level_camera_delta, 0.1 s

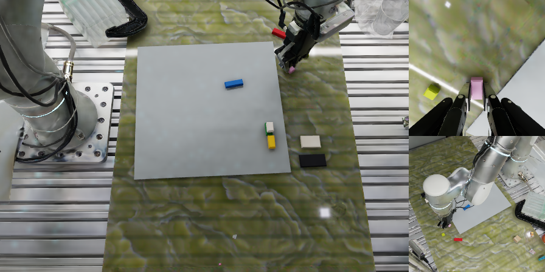R 225 812 514, 0 100 0, -82 0 -58, 15. Camera 827, -1 93 36, 100 1 0

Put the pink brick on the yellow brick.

R500491500500500500485
